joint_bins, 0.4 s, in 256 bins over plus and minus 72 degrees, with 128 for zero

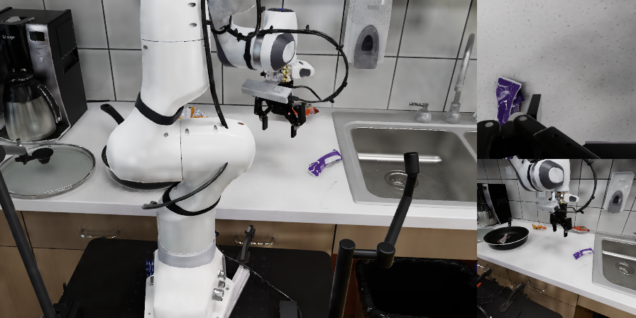R joints 9 9 -29 -134 3 143 5, 482 -185 305, -1 -5 -100, 48 87 -5, 87. Camera -715 -143 950, 85 5 -52, 7 -100 1

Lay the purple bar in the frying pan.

107 147 133 149 145 121 117 254
